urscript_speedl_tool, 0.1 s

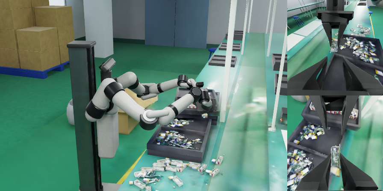R 345 693 1614, 4 75 66, 100 -8 2, 23. L 340 680 1685, 6 44 -90, -100 7 -3, 40. Base. Camera 875, 0 34 94, 100 0 0

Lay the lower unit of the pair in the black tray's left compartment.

speedl(in_tool([0.007, -0.002, -0.003, 0.00, 0.00, 0.00]), a=5) # right
rq_move(221) # right
speedl(in_tool([0.000, 0.000, 0.000, 0.00, 0.00, 0.00]), a=5) # left
rq_move(138) # left
set_base([0.000, 0.000, 0.00])
